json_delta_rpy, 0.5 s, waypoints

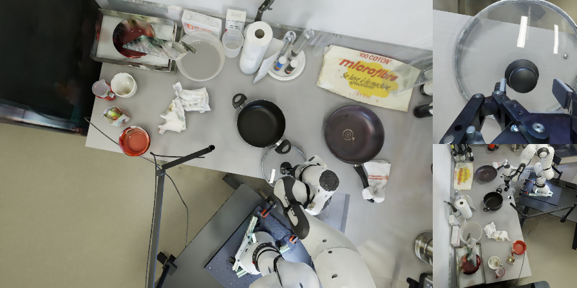R 386 167 88, 0 3 -100, -64 77 2, 65. Camera 212 496 1090, 3 3 -100, 66 -75 0

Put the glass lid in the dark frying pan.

{"arm": {"position": {"x": 6.1, "y": -0.7, "z": -39.8}, "rotation": {"roll": -1.4, "pitch": -0.4, "yaw": 0.0}, "grip": 0.75}}
